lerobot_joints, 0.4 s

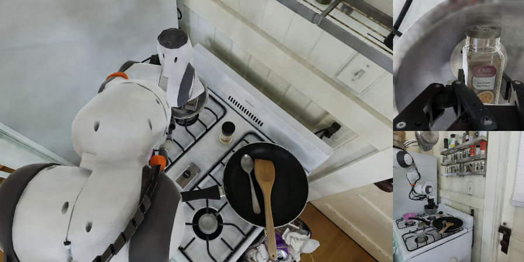R joints 37 32 -2 -105 1 141 91, 546 380 86, 5 4 -100, 84 54 6, 42. Camera 265 33 902, 26 26 -93, 70 -72 -1
{"j1.pos": 36.8, "j2.pos": 32.2, "j3.pos": -2.1, "j4.pos": -105.5, "j5.pos": 0.9, "j6.pos": 141.3, "j7.pos": 91.0, "grip.pos": 49}

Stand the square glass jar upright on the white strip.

{"j1.pos": 35.7, "j2.pos": 28.0, "j3.pos": -1.8, "j4.pos": -106.1, "j5.pos": 1.5, "j6.pos": 138.1, "j7.pos": 89.8, "grip.pos": 2}
